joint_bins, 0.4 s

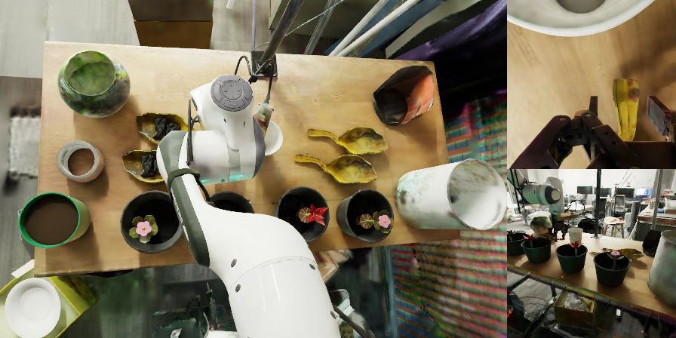R joints 24 32 -13 -101 9 132 -65, 644 146 35, -1 0 -100, -95 31 1, 50. Camera 444 211 842, 16 -21 -97, -2 -98 21

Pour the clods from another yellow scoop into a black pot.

128 128 128 128 128 128 128 30
